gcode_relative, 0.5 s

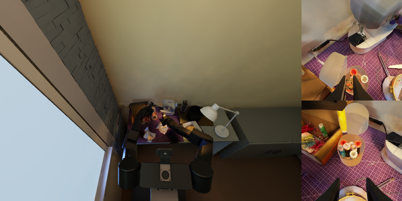R 545 -11 118, 64 53 -56, 63 -78 -1, 35. L 622 81 162, 60 -49 -63, -64 -77 0, 10. Camera -95 61 1216, 63 3 -78, 3 -100 -2

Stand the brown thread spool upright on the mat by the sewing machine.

T1 G91 G1 X22.4 Y27.2 Z-3.3 A3.4 B-5.2 C7.0 S35.6
T2 G91 G1 X1.2 Y70.1 Z-1.2 A0.1 B-0.4 C0.9 S6.4
